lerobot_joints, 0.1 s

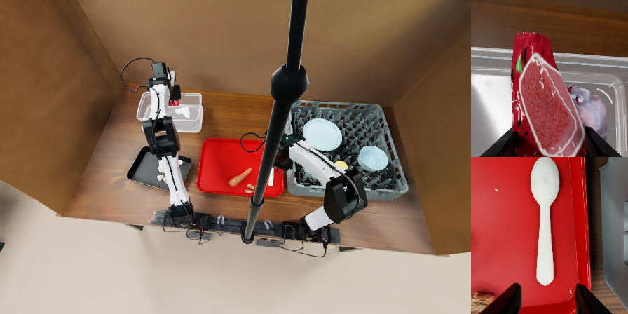R joints 32 88 64 -58 7 36, 257 -111 126, 16 -2 -99, -9 -100 1, 36. L joints 18 132 123 -47 5 9, 564 408 175, 58 8 -81, 15 -99 0, 41. Camera -178 43 992, 47 3 -88, 9 -100 1
{"right_j1.pos": 31.5, "right_j2.pos": 88.3, "right_j3.pos": 64.1, "right_j4.pos": -58.0, "right_j5.pos": 6.8, "right_j6.pos": 36.4, "right_grip.pos": 38, "left_j1.pos": 18.4, "left_j2.pos": 131.5, "left_j3.pos": 123.2, "left_j4.pos": -47.3, "left_j5.pos": 5.2, "left_j6.pos": 8.7, "left_grip.pos": 43}

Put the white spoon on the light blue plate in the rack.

{"right_j1.pos": 31.3, "right_j2.pos": 89.1, "right_j3.pos": 62.8, "right_j4.pos": -55.8, "right_j5.pos": 6.7, "right_j6.pos": 36.0, "right_grip.pos": 39, "left_j1.pos": 18.4, "left_j2.pos": 131.9, "left_j3.pos": 121.7, "left_j4.pos": -45.8, "left_j5.pos": 5.2, "left_j6.pos": 8.6, "left_grip.pos": 0}
